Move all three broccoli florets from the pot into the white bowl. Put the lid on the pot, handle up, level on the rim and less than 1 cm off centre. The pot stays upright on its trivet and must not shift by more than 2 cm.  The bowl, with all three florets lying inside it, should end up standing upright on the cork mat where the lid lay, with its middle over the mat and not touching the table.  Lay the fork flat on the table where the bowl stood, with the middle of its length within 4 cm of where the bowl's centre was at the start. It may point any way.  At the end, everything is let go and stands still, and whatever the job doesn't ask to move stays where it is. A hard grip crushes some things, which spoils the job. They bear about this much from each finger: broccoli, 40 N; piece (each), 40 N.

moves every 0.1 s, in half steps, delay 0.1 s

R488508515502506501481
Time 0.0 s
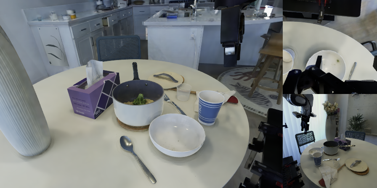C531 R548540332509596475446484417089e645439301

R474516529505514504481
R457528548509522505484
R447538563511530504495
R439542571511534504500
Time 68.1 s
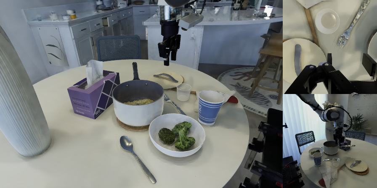C531 R528568420507600504440508421058e599451340

R478554577497496507500
R479558580497494507500
R478560583497494507500
R479564590499494508500
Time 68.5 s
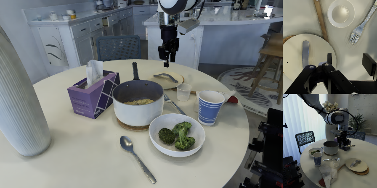C531 R529574430508600505440509421058e596457346

R479558580499496508500
R480560582497496507500
R481562585497496507500
R483566592497496507500
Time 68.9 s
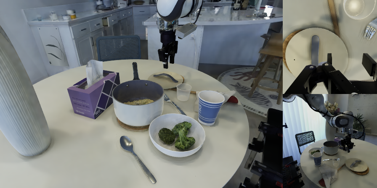C531 R530580441508599506440510421058e592463352

R484560577497496507500
R483564579497496507500
R483566579495496507500
R484568584495496507500
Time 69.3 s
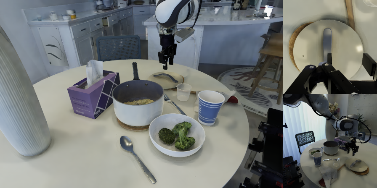C531 R531586452509599507440511421058e590471359

R485562574495496507500
R486568561495496507500
R485568546495496507500
R483566534493496506500
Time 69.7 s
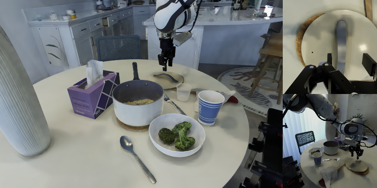C531 R532592461509599508440512421058e588479364

R483552523493496506500
R484548515495496509500
R486546510495496509500
R486544508495496509500
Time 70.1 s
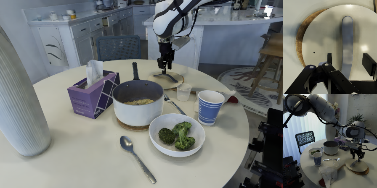C531 R532597463510599507440512421058e587485367

R486544508495496509500
R486544508495496509500
R486544508497496509500
R486544508497496509500
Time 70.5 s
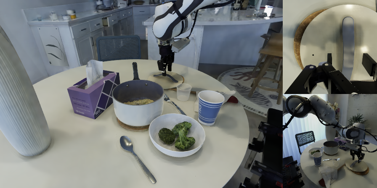C531 R532600463510599506440511421058e587486367

R486538510497496509500
R483534511498496512500
R483528511498496512500
R484526509498496512500
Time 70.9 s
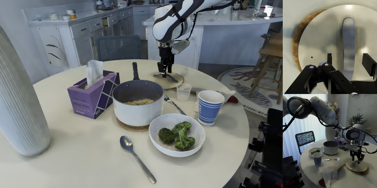C531 R533602463511599506440511420058e586488368

R484524509498496512500
R484524509498496512500
R488522508497498507500
R492518505498498506500
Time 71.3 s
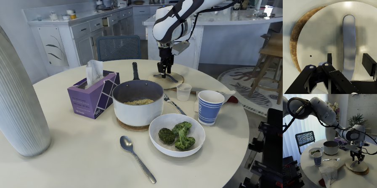C531 R532604464507600506441509420058e587489369

R490510503
R492502499
R494496498
R499494497
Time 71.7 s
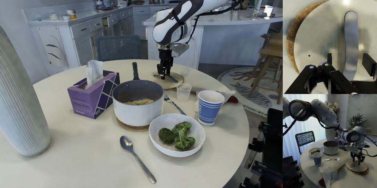C531 R530605465505600505441507419058e587491369

R501496496
R504498495
R504498495
R504498495
R504498495
R504498495
R504498495
R504498495
R504498495
R504498495
R504498495
R503496497
R503496497
R503496497
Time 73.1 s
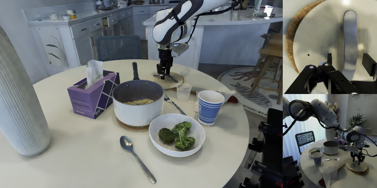C531 R530605464505600505441507419058e587491369

R503496499
hold
hold
hold
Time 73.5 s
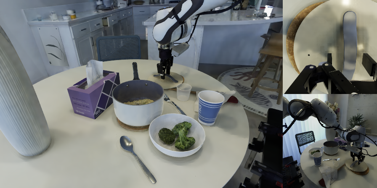C531 R531605464505600505441507419058e587490369

hold
hold
R498506499500500500480
R497508497501498503480
R497508497501498503460
